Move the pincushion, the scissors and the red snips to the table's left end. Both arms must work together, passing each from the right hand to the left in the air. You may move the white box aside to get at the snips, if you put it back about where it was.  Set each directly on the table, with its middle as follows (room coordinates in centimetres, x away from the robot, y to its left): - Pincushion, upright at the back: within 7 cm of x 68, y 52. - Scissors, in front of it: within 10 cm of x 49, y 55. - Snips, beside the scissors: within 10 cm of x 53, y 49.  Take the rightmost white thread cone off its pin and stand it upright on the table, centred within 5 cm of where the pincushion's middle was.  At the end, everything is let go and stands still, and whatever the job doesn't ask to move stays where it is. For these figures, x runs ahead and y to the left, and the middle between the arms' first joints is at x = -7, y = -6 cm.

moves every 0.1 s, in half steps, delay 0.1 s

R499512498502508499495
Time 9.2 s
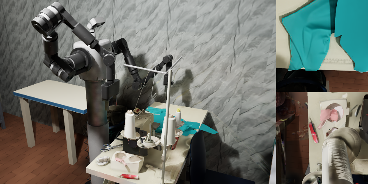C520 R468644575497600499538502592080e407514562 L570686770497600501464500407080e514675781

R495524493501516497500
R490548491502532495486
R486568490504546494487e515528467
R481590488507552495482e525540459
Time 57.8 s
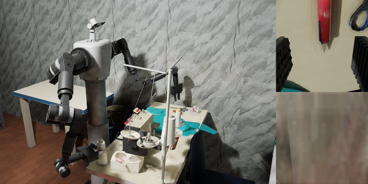C520 R450723592574511566567499426057e425636532 L597716782512599488571500570042e509678784

hold
hold
hold
R500500500500500500524
R500500500500500500524
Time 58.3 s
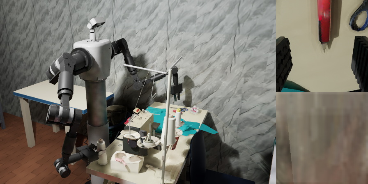C520 R450724592574511566567499426060e425637532 L597716782512599488571500570042e509678784

R500500500500500500517
hold
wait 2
R490498491
R480498482
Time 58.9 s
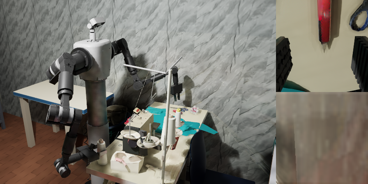C520 R450723592574511566567499426080e425637532 L597716782512599488571500570042e509678784

R459496464
R442492447
R433494439
R431494440
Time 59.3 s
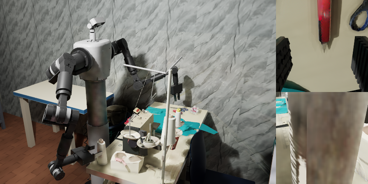C520 R442722584574509566567499426080e421637530 L597716782512599488571500570042e509678784

R447496455
R466500472
R484500487
R494500496
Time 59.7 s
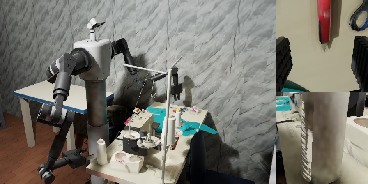C520 R433721576574510566567499425080e416637529 L597716782512599488571500570042e509678784

hold
hold
hold
hold
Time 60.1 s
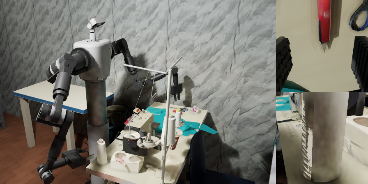C520 R433721576574510566567499425080e415637528 L597716782512599488571500570042e509678784

hold
hold
hold
hold
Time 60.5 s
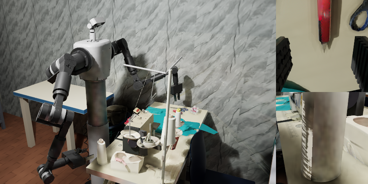C520 R433721576574510566567499425080e415637528 L597716782512599488571500570042e509678784

hold
hold
hold
hold
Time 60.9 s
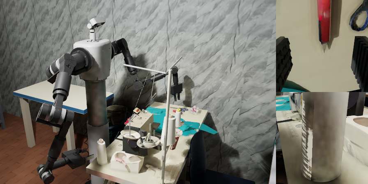C520 R433721576574510566567499425080e415637528 L597716782512599488571500570042e509678784

done
